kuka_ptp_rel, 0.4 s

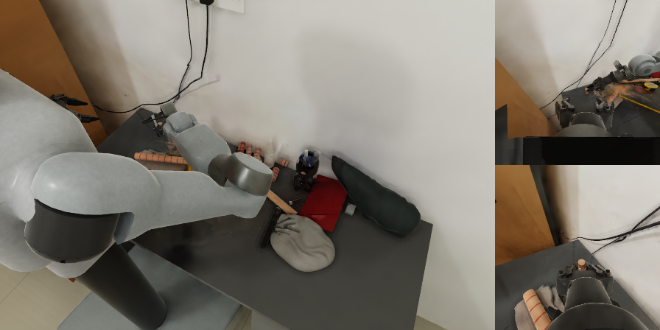R joints -12 75 -58 76 52 -21 -2, 472 254 42, 27 74 -62, 94 -34 0, 24. L joints 116 -69 -73 -136 -23 34 32, 296 338 206, 78 -20 -60, -26 -97 -2, 89. Camera -48 -505 898, 51 35 -79, 57 -82 0

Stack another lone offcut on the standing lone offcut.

R: PTP_REL {A1 -0.08, A2 0.05, A3 -0.25, A4 -0.36, A5 -0.02, A6 0.41, A7 -0.08}
R: GRIP(17.5)
